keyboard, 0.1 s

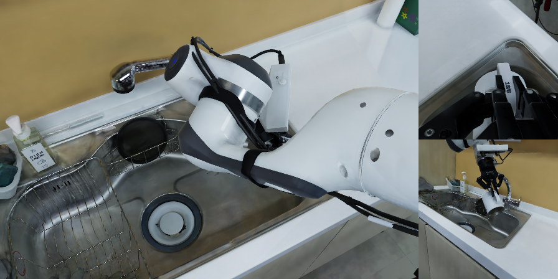R 176 649 454, 67 74 6, -16 22 -96, 16. Camera 815, 0 82 58, 100 0 0

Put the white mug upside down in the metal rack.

> a13 f1 s6 i1 e1 j2 x16
